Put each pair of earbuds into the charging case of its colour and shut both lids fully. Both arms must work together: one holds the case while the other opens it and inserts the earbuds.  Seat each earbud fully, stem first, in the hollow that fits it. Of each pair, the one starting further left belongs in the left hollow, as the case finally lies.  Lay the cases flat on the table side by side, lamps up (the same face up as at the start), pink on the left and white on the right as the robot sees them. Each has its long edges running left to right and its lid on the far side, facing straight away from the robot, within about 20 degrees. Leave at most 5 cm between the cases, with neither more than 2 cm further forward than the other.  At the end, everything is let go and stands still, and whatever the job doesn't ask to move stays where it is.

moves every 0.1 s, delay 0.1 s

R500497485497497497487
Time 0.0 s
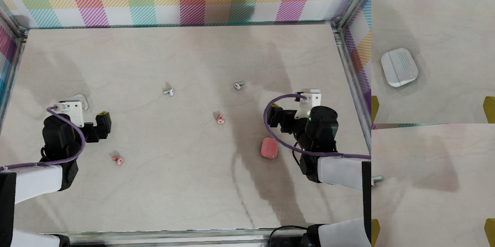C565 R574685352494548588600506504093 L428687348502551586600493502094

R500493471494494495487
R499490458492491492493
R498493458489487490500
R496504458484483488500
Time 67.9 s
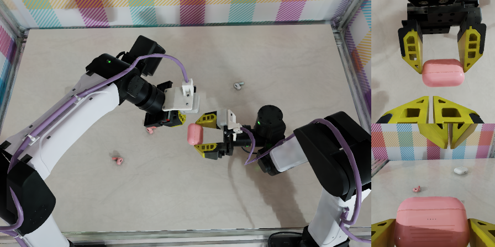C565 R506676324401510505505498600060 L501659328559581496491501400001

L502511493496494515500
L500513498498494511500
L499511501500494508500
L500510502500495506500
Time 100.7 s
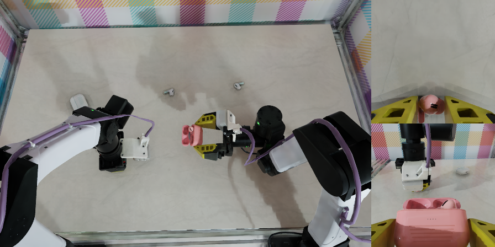C565 R506676323401510504504499600060 L453699315498600497515498401022

L504452504501482499500
L504461502500476500500
L503469499499473500500
L503476498499472500500
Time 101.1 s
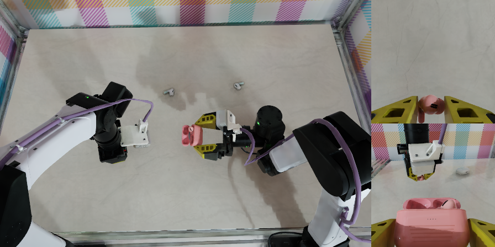C565 R506676323401510504504499600060 L454690319499600499531499405022

L504480499499472500500
L505482502500471500500
L507484503500471500500
L507487503500471500500
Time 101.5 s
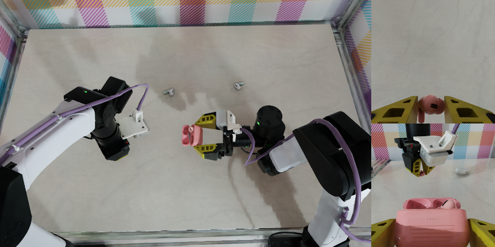C565 R506676323401510504504499600060 L454687319499600498553499415022

L508490502499471500500
L508492502498471500500
L509492503499471500500
L509491504499472500500
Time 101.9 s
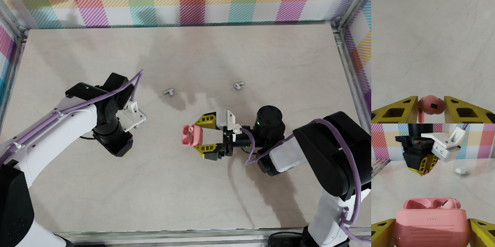C565 R506676323401510504504499600060 L456685322499600499577500436022

L509491504499472500500
L509491504499472500500
L509492503499471500500
L509492502499471500500
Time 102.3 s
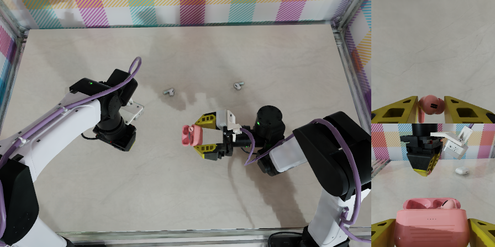C565 R506676323401510504504499600060 L457685324500600499592500460022

L509493503499471500500
L509493503499471500500
L510493504499471500500
L510492503499472499500
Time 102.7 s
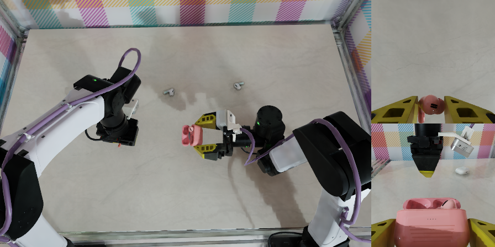C565 R506676323401510504504499600060 L459685325500600498599500488022

L510492503499472499500
L509492503499472499500
L510493503499471500500
L510493503499471500500
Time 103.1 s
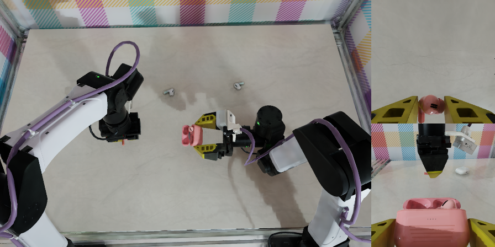C565 R506676323401510504504499600060 L460685328500600499599500516022

L511493502499471499500
L510493502499471499500
L509493503499471500500
L510494503499472500500
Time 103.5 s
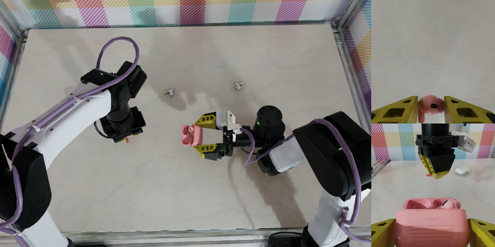C565 R506676323401510504504499600060 L461685329501600500590500544022

L510494502499472500500
L509495502498472500500
L509495502498471500500
L509495503499471499500
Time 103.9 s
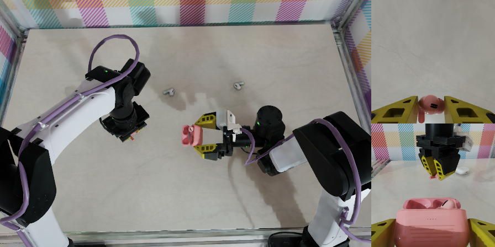C565 R506676323401510504504499600060 L463685331501600500574499567022

L509496501499471499500
L510496501499472499500
L511498503499472499500
L512501504499471499500
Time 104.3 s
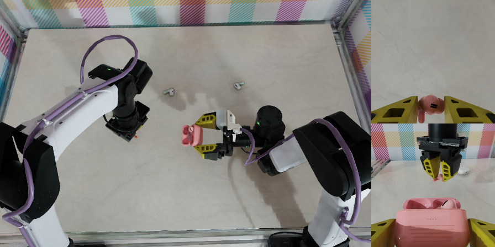C565 R506676323401510504504499600060 L464686332501600500553500585022

L511503504499471499500
L512511505500472499500
L512516507501474499500
L512513507501481498500
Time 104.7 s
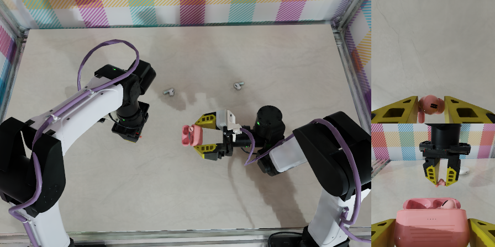C565 R506676323401510504504499600060 L465689333499600499527501596022

L509515504501488498500
L507514501501494499500
L506516499500497499500
L506515498
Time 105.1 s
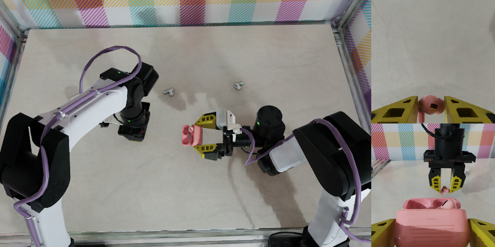C565 R506676323401510504504499600060 L466693335500600500514500599022

L506513498
L506510498
L506510498
L506510497
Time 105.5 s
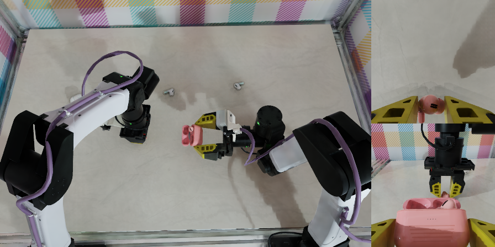C565 R506676323401510504504499600060 L466697335500600501512499599022

L505511497
L505508497
L505505497
L505503497
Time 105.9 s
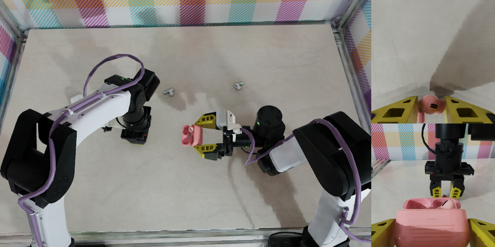C565 R506676323401510504504499600060 L466699335500600501512499599022

L505502496
L504502495
L504502495
L504502495
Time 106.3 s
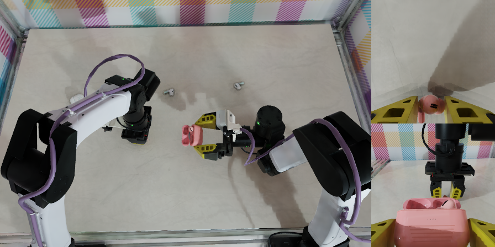C565 R506676323401510504504499600060 L467700335500600501512499599022

L503502497
L501501498
hold
hold
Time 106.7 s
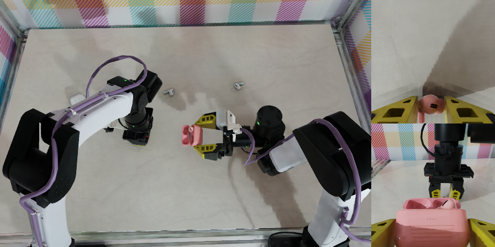C565 R506676323401510504504499600060 L467700335500600500513500599022

hold
L500499499500500500518
L499498499500500500518
L499487499500500500513
L500476500
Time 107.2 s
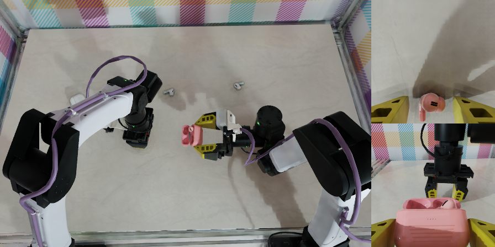C565 R506676323401510504504499600060 L467700334500600500513500599039

L500466500
L500456501
L500452501500504498500
L499450499500509497500
